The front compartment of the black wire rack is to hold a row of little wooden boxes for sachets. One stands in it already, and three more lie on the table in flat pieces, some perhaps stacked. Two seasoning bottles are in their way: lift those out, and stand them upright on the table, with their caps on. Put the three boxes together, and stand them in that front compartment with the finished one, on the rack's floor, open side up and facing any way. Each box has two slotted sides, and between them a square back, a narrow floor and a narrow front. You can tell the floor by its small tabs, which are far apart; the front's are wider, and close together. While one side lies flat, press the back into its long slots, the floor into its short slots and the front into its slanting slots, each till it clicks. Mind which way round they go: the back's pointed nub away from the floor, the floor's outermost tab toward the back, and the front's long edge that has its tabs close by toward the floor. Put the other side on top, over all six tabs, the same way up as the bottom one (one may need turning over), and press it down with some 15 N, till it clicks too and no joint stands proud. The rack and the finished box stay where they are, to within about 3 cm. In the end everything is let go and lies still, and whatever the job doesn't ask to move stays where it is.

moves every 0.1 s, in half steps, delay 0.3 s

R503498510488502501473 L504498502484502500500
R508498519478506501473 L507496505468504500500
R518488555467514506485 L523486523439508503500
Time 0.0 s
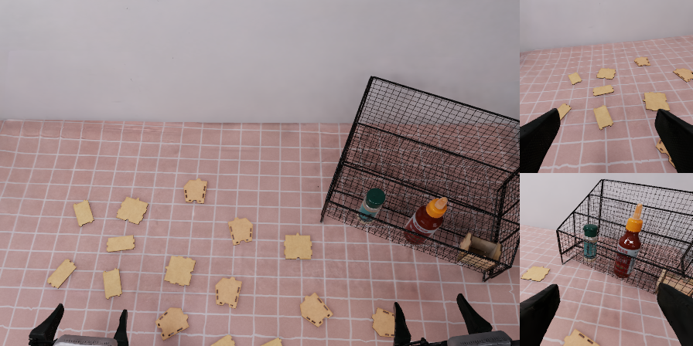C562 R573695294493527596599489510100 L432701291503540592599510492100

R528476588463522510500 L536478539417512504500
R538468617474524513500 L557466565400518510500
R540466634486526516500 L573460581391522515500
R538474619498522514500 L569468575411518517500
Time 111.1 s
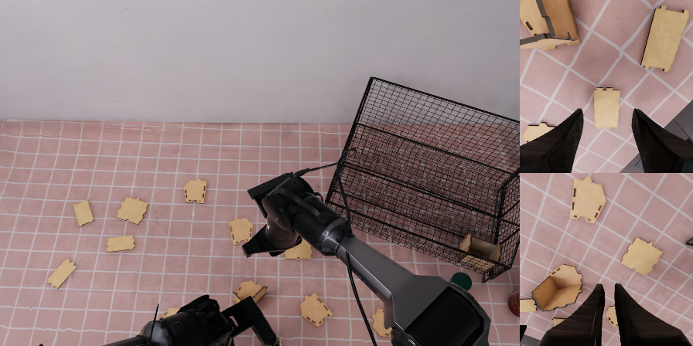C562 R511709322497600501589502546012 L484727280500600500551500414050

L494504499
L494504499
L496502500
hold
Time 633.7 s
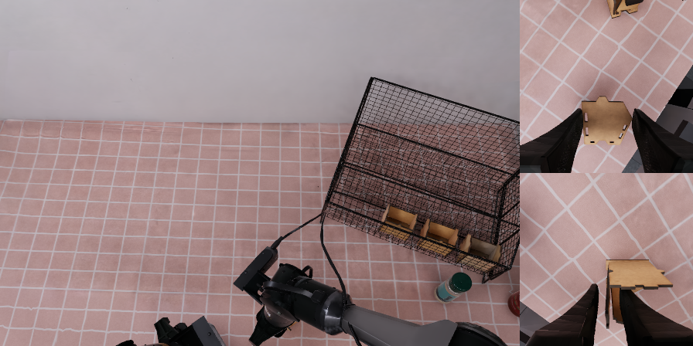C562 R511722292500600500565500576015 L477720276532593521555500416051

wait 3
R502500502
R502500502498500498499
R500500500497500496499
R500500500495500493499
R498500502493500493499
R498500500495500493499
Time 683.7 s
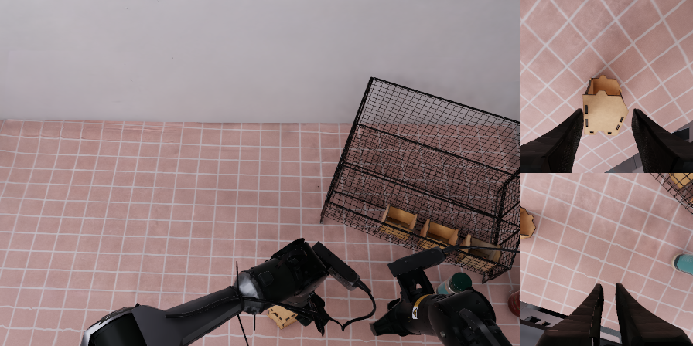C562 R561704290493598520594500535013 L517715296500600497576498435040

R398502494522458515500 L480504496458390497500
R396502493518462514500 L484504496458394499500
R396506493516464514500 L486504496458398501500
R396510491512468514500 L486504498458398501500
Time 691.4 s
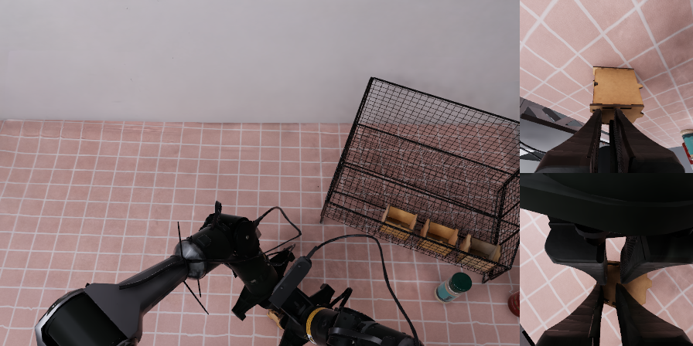C562 R514717293468590530563497578013 L512716296538588472565497576012

R702624361434502415500 L447656504494500535500
R699624353428502417500 L447656504491498537500
R702624359434502413500 L447656504494500534500
R706622366440502410500 L447654504498502530500
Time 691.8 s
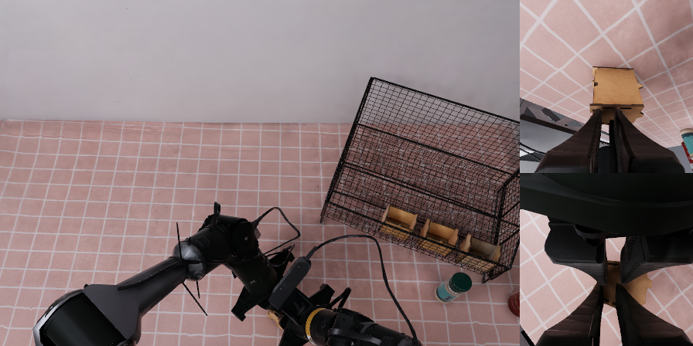C562 R514717293467590528563498578013 L512716296537588471565498576012

R673610386451502424500 L457632505501502524500
R640598408461500439500 L465610506500502520500
R609578429469500454500 L475584507500502516500
R576560451480500467500 L483560508501502512500
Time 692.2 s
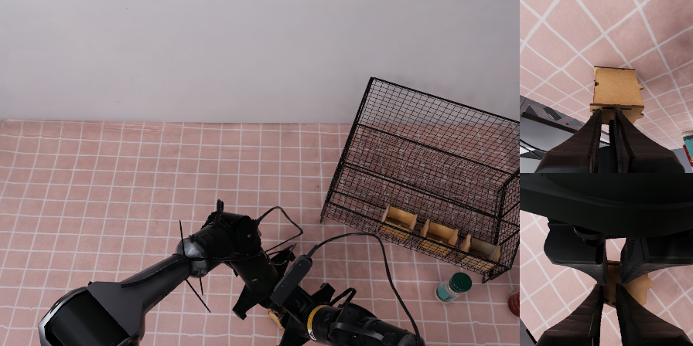C562 R514717293466590527563500578013 L512717296536588470565500576012

R550540468488500480500 L489540507501502508500
R526518485497500494500 L495520505502504504500
R511506493500498500500 L496510502502504502500
R496492503505498505500 L500504500500504500500
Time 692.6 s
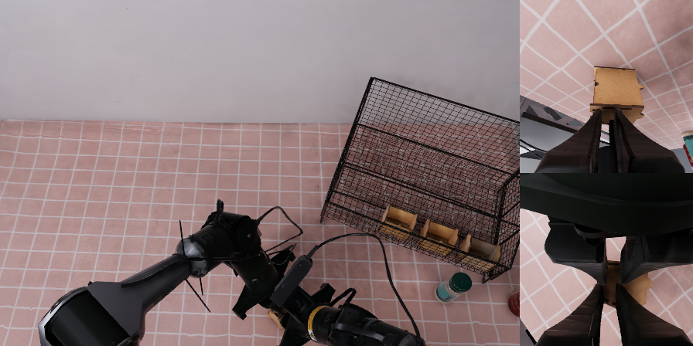C562 R514717293466590527563500578013 L512716296536588470565500576012

R498492502504498502500 L500502500
R498490502504500502500 L500498500
R500486502 L498494500
R500484500 L498492500
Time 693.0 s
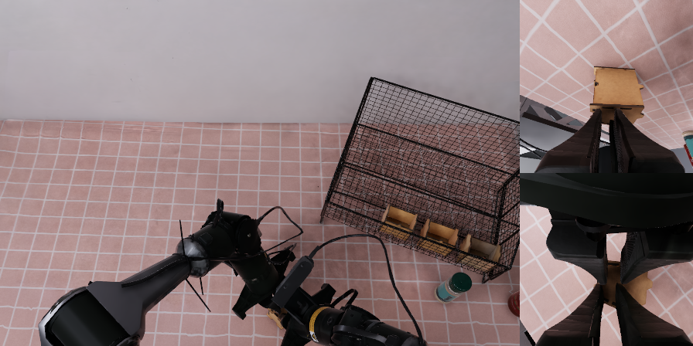C562 R514717293464589528562500578013 L512716296536588469565500576012

R500484498 L498492500
R500486498 L498492500
R502490498 L498492500
R502490498 L498492500
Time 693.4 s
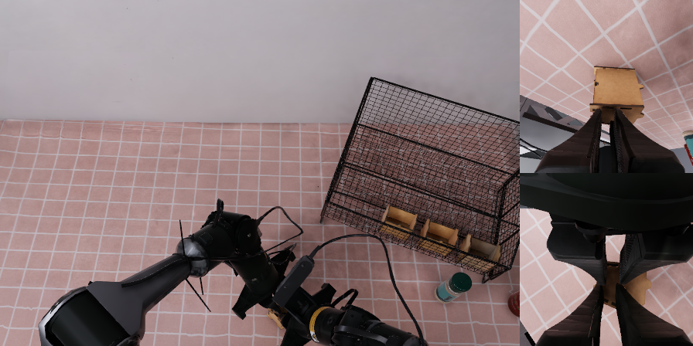C562 R514716293464589529563500578013 L512716296536588469566500576012

R502492498 L498494500
R502494500 L498494502
R500496500 L498494504
L497496506
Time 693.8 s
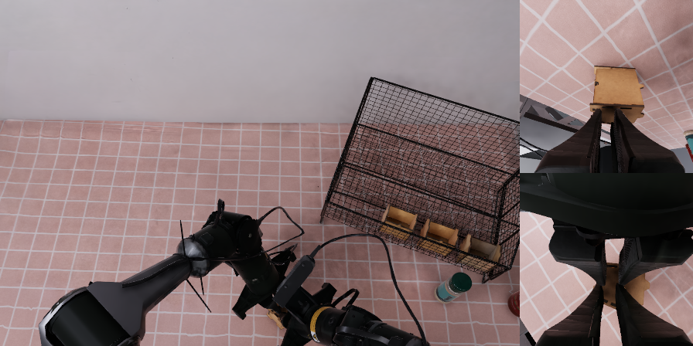C562 R515715293464588529563500578014 L512716295535588469567500575012

L499496506
L500496504
L500498504
hold
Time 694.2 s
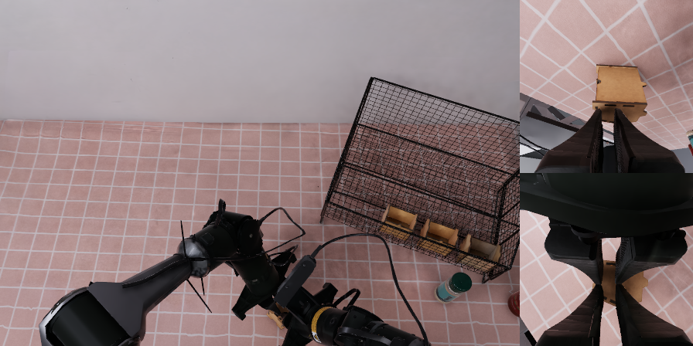C562 R515715293464589529563500578014 L512716295534588468567501574012

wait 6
R504494497 L500498502
R509488493 L500496500
R524480489498502498500 L500492500
R538478484497504496500 L500490500
R580478486491516489506 L500490498
R618482490488526484506 L500492498
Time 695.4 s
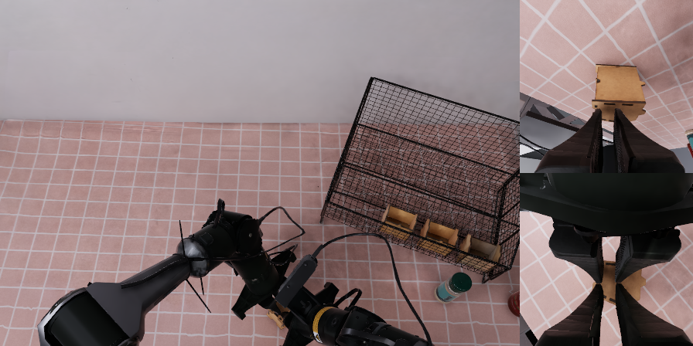C562 R515713293463588530563500578014 L512715295535588469567500574012

R644488493482538482500 L498494496498504502500
R650492490480542481500 L498496496500508502500
R655492489474552483500 L499500494508532503511
R657490487470560482500 L499504492516554502511
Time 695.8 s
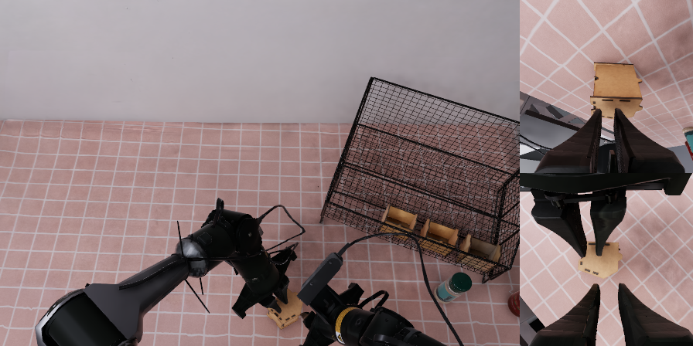C562 R527707292470590531570499572019 L512714296535588470567499574012

R633492486469556486500 L499508490528582503506
R602490486473548493500 L500512486534600504500
R556494491484528498500 L499514488538608505500
R523498493492512501500 L499514490540610505500
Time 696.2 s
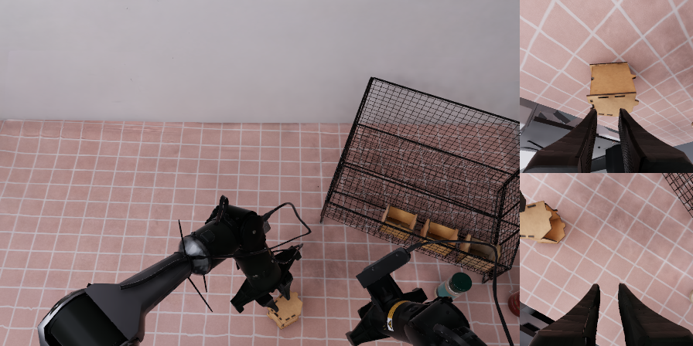C562 R555704291490596525590498543019 L512713297529591471582493557022

R504502497 L499514492537612507500
L501512492537612509500
L501512494535610510500
L501512494533606510500
